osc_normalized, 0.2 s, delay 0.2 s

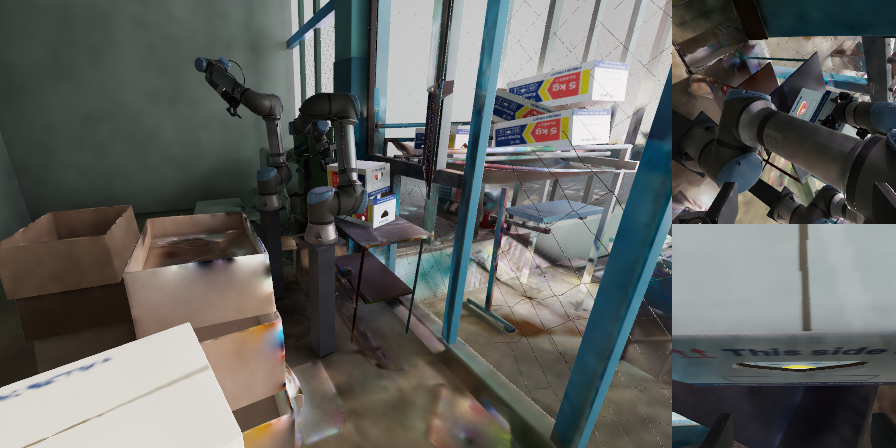R 358 110 821, 17 -48 -86, -98 -20 -8, 88. L 5 593 1177, 47 -58 -66, 55 -40 74, 88. Camera -677 -1432 1173, 53 78 -34, 83 -56 0

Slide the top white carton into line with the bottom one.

[0.007, -0.033, -0.068, 0.000, 0.000, 0.000, -0.99, 0.000, 0.000, 0.000, 0.000, 0.000, 0.000, -1.00]
